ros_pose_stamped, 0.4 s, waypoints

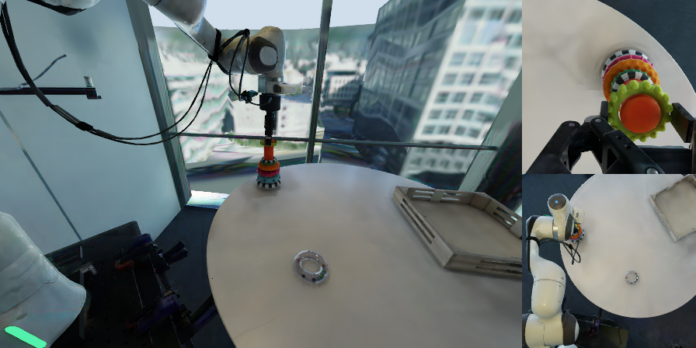R 682 96 191, -5 -1 -100, 67 74 -4, 65. Camera 212 -430 424, 56 68 -47, 77 -64 -1
pose: {position: {x: 0.6819, y: 0.0956, z: 0.1908}, orientation: {x: -0.357, y: -0.934, z: 0.012, w: 0.022}}
gripper: {position: 0.0650}

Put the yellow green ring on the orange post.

pose: {position: {x: 0.6825, y: 0.0978, z: 0.1898}, orientation: {x: -0.359, y: -0.933, z: 0.011, w: 0.023}}
gripper: {position: 0.0256}
